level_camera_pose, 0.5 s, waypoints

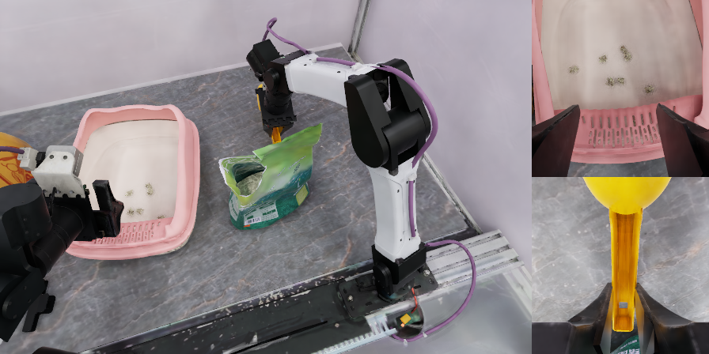R 24 681 588, -6 92 40, 99 0 16, 20. L -301 554 302, 3 46 89, 100 0 -3, 70. Camera 745, 0 84 55, 100 0 0
R506670397494592540599500516020 L425639326503546589600500497070

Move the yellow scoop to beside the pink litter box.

R483677401474591531579502562000 L425639326503545589600500497070
